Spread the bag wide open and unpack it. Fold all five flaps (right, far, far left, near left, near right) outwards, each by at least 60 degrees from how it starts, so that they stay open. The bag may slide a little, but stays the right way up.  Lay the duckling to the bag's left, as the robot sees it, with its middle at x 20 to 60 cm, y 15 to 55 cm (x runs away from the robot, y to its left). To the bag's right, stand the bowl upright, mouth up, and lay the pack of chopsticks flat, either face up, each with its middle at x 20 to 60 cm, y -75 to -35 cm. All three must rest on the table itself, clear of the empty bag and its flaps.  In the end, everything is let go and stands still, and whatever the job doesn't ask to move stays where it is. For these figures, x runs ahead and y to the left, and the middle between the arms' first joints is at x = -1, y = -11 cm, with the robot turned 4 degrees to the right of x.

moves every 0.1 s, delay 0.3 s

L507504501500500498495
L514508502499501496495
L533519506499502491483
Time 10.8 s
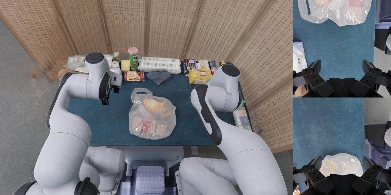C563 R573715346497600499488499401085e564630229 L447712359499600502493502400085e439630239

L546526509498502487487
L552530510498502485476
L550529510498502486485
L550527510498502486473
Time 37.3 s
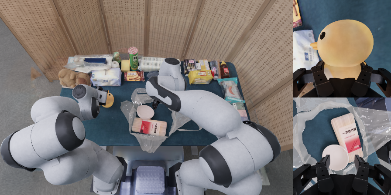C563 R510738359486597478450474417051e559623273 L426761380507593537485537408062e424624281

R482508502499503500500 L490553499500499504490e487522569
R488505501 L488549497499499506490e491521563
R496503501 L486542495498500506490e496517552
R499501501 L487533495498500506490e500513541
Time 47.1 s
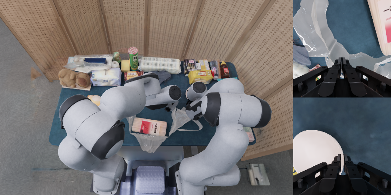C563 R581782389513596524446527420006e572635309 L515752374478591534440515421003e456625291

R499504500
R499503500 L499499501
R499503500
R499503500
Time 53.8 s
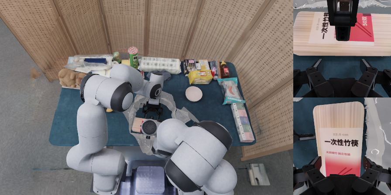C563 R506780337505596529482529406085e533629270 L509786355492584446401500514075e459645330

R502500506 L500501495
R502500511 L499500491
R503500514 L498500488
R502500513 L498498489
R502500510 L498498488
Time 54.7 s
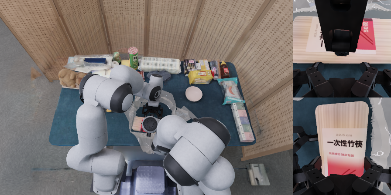C563 R507781341505596528482529406085e534629274 L509787353493585448401500514075e459643328

R512489513 L509490492497500501500
R514488513 L511488492497500501500
R512485512 L509486491496500501500
R507474510 L503475490496500501500
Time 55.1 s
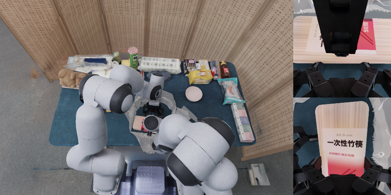C563 R509779342505596528482529406085e537628273 L511784354493586449401500514075e459642327

R504465509 L500465489497500501500
R502457508e534490459 L499459487497500501500
R502450506e534492447 L499460485496500501500
R503453505e531494449 L499472484496500500500
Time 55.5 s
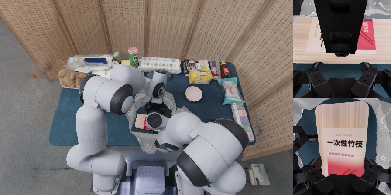C563 R512773344505596529482529406085e544625270 L514776356493586449401500514075e459640324

R501457504e531496456 L498480484496501501500
R500468503e525497471 L497491483496501501500
R501479505e516499485 L497499485496501501500
R502490508 L498503488497500501500
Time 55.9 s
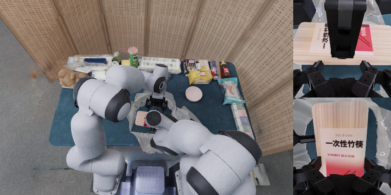C563 R512763344507595529482530406085e550624260 L514764356493586449401500514075e458635317

R504497509 L499502489
R503497509 L499500489
R502497508 L499500489
R502497508 L498500489
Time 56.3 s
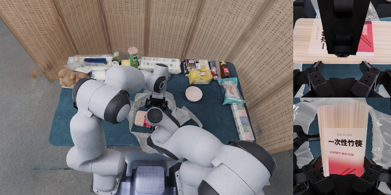C563 R512759343505596528482529406085e555623254 L514764355493585448401500514075e458634316

R502497508 L498500489497500501500
R504492508 L500496489497500501500
R505488508 L501491489497500501500
R509476508 L505479488497500501500
R511467507 L507470488
R514459506 L511462487497501501500
R516457506 L512460487497501501500
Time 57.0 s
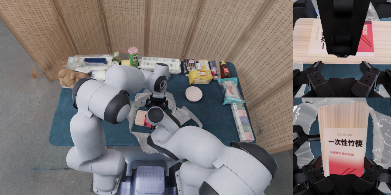C563 R513756343505596528482529406085e557624250 L515761355493585448401500514075e458633315

R521463508501498500500 L517466489497499501500
R524469510501496500500 L519472491497497501500
R530479513501489500500 L523482494496490500500
R533484514501483501500 L524487496496483500500
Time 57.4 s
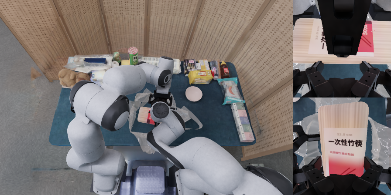C563 R518740344505596529483529406085e565627236 L521745355493586449401500513075e458631310

R536490517501480501500 L528493498496480500500
R537495517501480501500 L531497498497481500500
R538497518501481501500 L535499498497482500500
R538496518502481501500 L535499498497481500500
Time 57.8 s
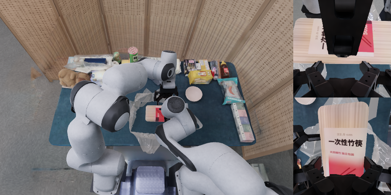C563 R531735347499596528504528404085e573630229 L531740358505585448400500491075e458631310

R538495517502481501500 L537498497497481500500
R537496517502481501500 L538498497498481499500
R538496515501480501500 L540498496498481499500
R538496515501480501500 L542498495498481499500
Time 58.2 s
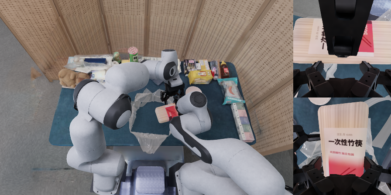C563 R547735351491596527531528409085e580631229 L543740362520585451407500463075e460633312

R540497514501481501500 L545499494498482499500
R540497513501482501500 L547499494498483499500
R541497511501484501500 L551499493498485499500
R543497509500485501500 L553498492498485499500
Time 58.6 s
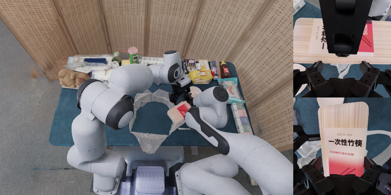C563 R565735355484596523556528422085e585631231 L558740364533585459422500438075e463634313

R545498508500484501500 L557499491499485499500
R545498507500484501500 L558499491499485498500
R544499507500484501500 L558499492499485499500
R543500506500484501500 L557500491499485499500
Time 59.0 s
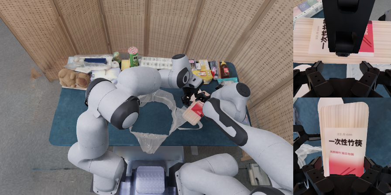C563 R587734356479596519573528437085e590631235 L577740364542585467438500421075e469637315

R535507505500484502500 L551505492500485499500
R529512504499485502500 L544510492500485499500
R518521504499490502500 L535518494499490499500
R514525504499494502500 L531522496500494498500
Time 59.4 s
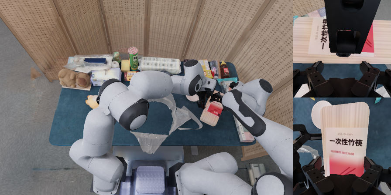C563 R608735357476596514585528456085e594630242 L598741362548585477458500409075e478642316

R506532504500497502500 L524528498
R501537504 L520532497
R496543503 L514536497
R492546504 L510539497
